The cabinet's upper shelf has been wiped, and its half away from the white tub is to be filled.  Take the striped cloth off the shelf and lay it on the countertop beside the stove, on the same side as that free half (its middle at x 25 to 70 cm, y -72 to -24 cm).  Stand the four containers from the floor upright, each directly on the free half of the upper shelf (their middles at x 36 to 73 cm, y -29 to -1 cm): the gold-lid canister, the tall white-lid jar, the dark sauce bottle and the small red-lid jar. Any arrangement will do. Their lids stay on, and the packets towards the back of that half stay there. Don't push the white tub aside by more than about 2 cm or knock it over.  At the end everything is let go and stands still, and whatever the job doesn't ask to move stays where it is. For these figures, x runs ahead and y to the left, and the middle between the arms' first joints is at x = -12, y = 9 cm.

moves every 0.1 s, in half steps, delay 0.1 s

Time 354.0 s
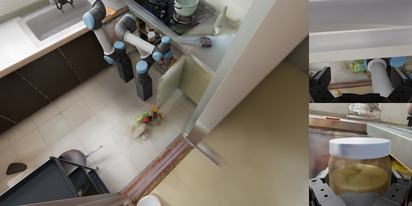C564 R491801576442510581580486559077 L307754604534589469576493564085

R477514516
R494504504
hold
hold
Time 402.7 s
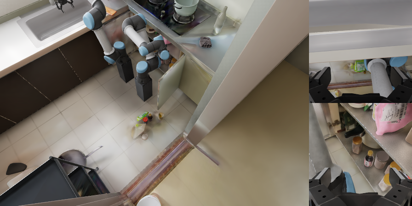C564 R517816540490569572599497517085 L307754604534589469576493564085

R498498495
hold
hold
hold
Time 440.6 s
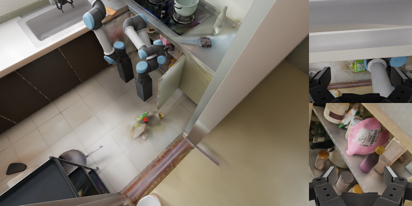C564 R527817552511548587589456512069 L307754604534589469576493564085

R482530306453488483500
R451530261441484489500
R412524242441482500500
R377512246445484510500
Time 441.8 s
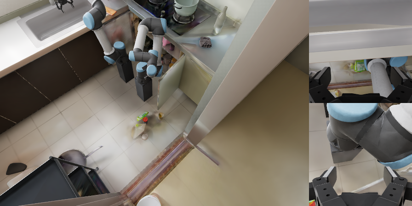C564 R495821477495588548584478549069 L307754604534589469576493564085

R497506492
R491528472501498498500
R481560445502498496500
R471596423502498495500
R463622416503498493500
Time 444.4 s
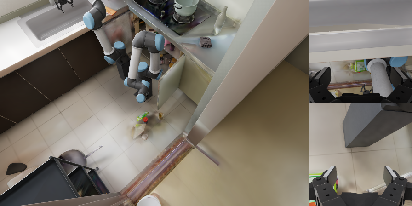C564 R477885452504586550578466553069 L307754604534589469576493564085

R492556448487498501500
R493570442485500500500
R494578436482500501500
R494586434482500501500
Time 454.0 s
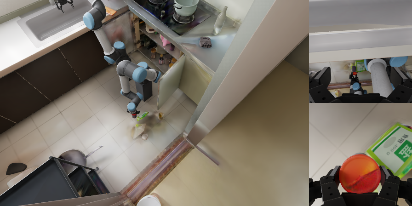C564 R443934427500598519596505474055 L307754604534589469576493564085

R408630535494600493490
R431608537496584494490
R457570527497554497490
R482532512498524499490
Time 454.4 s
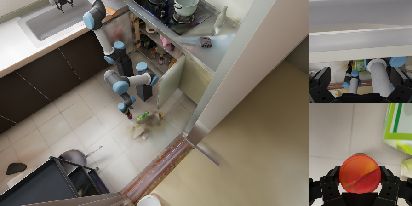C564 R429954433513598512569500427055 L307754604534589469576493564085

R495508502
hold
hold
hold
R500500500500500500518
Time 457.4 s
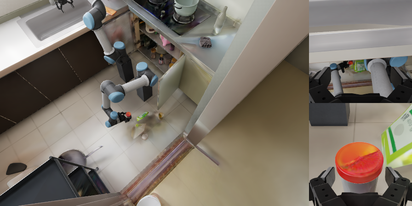C564 R429963434566545560567500426073 L307754604534589469576493564085

R502510501526500470500
R502506501518500480500
R502506501517500481500
R502504501517500481500
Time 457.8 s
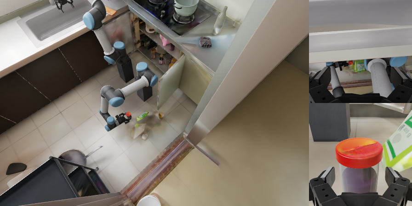C564 R429964434572527564567500426073 L307754604534589469576493564085

R502508501518500480500
R502504501513498486500
R502500501517498481500
R502496501522500475500
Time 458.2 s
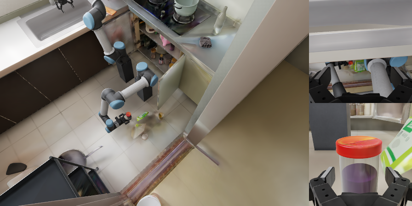C564 R429965434574512567567500426073 L307754604534589469576493564085

R502498501518500480494
R502500501509500491494
R502500501500500500494
hold
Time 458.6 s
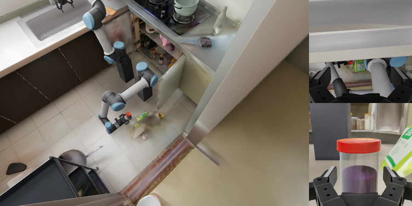C564 R430965435574500567567500426067 L307754604534589469576493564085

hold
hold
hold
hold
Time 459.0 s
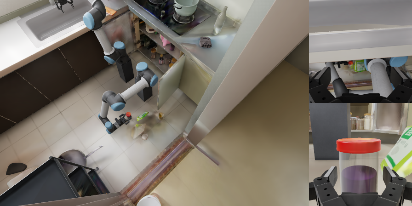C564 R430965435574500567567500426067 L307754604534589469576493564085

hold
hold
R500500500500500500494
R498500499500500500494
R498500499500500500494
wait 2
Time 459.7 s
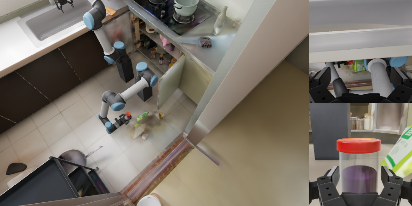C564 R430965434574500567567500426061 L307754604534589469576493564085

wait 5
R502500501500500500460
R502500501500500500460
R500500500500500500460
R500500500500500500460
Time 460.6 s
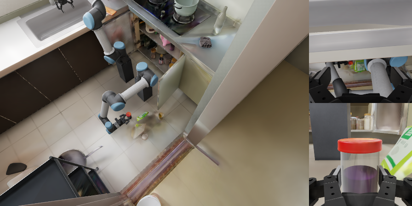C564 R430965435574500567567500426048 L307754604534589469576493564085

R500500500500500500460
R502500501500500500460
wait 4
R500488500
R500476500
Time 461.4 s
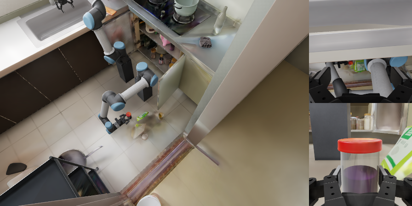C564 R430964435574500567567500426048 L307754604534589469576493564085

R498478499
R498490499
hold
hold
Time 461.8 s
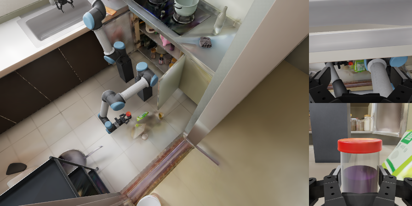C564 R430962435574500567567500426048 L307754604534589469576493564085

R499486497500498500490
R499452493501492498490
R501402487503484499490
R507352485503474499490
R515312487503468499490
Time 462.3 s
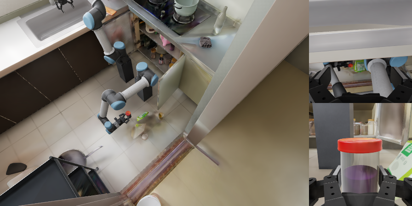C564 R430947433568499573573500432049 L307754604534589469576493564085

R527284494503462497490
R540264505503460497490
R553258519503456497490
R560262533503456497490
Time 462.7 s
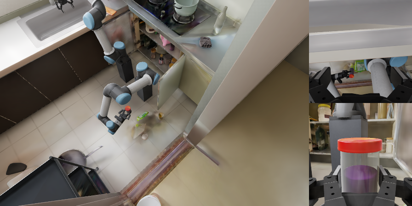C564 R437906434548496588588500452049 L307754604534589469576493564085

R566276549503456497490
R565298560503460497490
R560328566503464499490
R550362564503470499490
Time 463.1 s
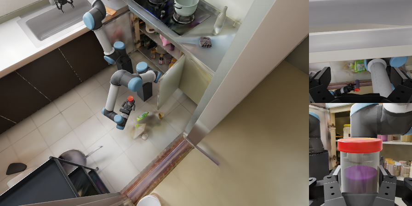C564 R449868444524494597597499476049 L307754604534589469576493564085

R538398552501476498490
R524438535501486498490
R511474516500494500490
R502494505
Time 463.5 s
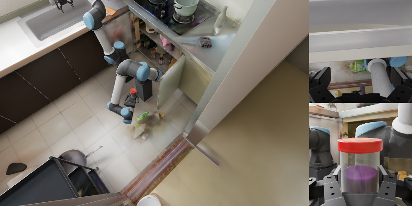C564 R454855451513493599599499487049 L307754604534589469576493564085

hold
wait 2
R507486499
R526452501498500499490
R557406506496502500490
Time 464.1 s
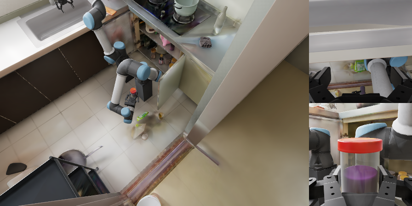C564 R455852451513493599599499487049 L307754604534589469576493564085

R585362516492504503490
R610332534489506504490
R628314557488508501490
R640310584487508501490
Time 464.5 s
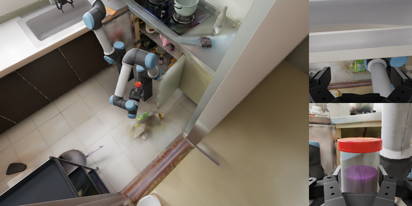C564 R473824456516499599599499484049 L307754604534589469576493564085

R640316608487508501490
R632334627487506501490
R618360634488506497490
R597390626488504497490
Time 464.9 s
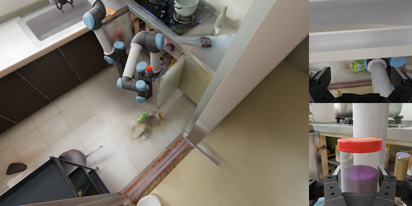C564 R498792478521507598598498479049 L307754604534589469576493564085

R572422604491504496490
R544454568495502498490
R519482530
R504496506
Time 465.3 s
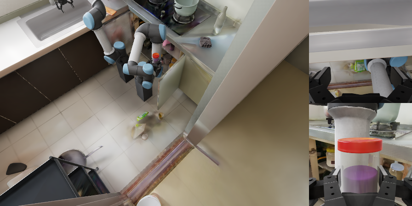C564 R507782492522511597597495478049 L307754604534589469576493564085

hold
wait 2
R516508514498502504490
R552530556494504508490
R595562617486504516490
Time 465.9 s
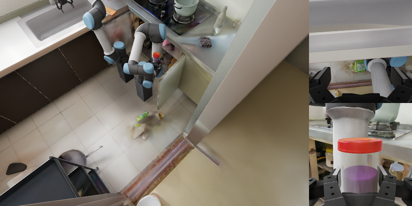C564 R511783496523513596597497477049 L307754604534589469576493564085

R618596671479506517490
R617622710477508516490
R593638723477510512490
R564640715480510506490
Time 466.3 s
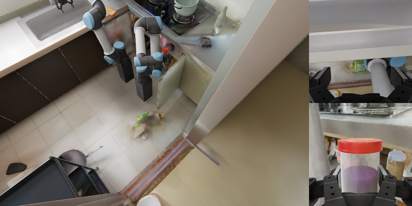C564 R531804531526528593596503472049 L307754604534589469576493564085

R533630686485508500490
R513606644491506496490
R502568589497504497490
R501530538
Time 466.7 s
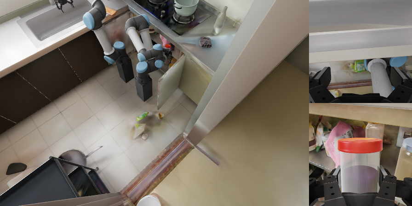C564 R535824559530534589595500468049 L307754604534589469576493564085

R501506507
hold
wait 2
R504502502
R514504504504502495490
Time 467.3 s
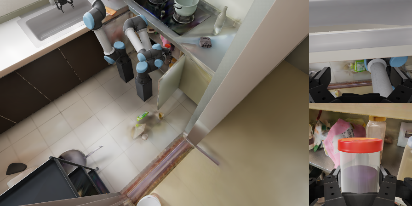C564 R535825560530534589595500468049 L307754604534589469576493564085

R528506510511502490490
R542512519517504486490
R552518530520506485490
R555526540522508486490
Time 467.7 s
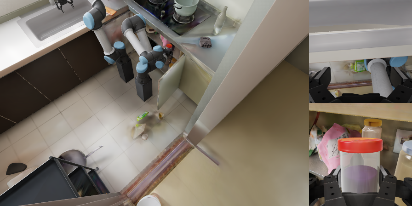C564 R542827563535523591594496465049 L307754604534589469576493564085

R554532550525510487490
R546542560526512490490
R536550566523514493490
R524556568520516496490
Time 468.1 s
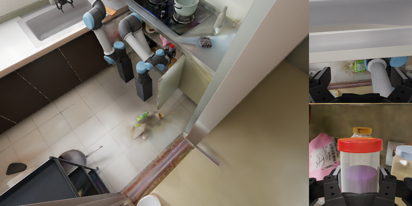C564 R551834574543506590590495458049 L307754604534589469576493564085

R512558567518516499490
R498560563514516502490
R489556554510514502490
R483550543505512502490
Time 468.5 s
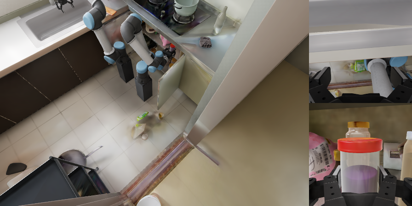C564 R552844585552498586586500448049 L307754604534589469576493564085

R483538532505508504490
R487526518
R494512508
R497504501
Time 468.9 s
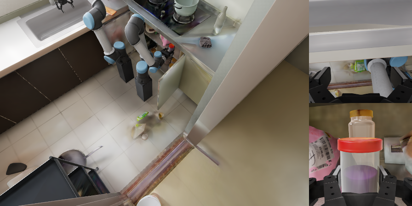C564 R550850589555498584584503445049 L307754604534589469576493564085

hold
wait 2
R502500501500502500490
R510500502500506500490
R520500505501510498490
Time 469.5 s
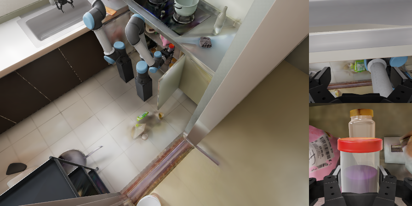C564 R550850589556498583583503444049 L307754604534589469576493564085

R531498505501514498490
R537500506501516498490
R543502506500520500490
R545506507500522500490
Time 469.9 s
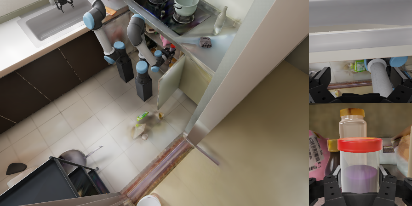C564 R556850590564497577577502436049 L307754604534589469576493564085

R546508510500524500490
R543512511498524499490
R538516513498524499490
R532518512496524500490
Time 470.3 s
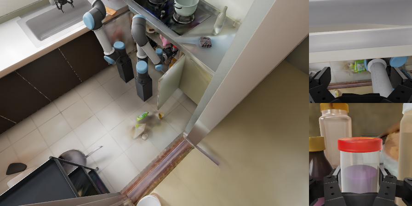C564 R564853592575498566566502425049 L307754604534589469576493564085

R526520511497522501490
R520518509496520500490
R514518508497516501490
R510512507496512500490
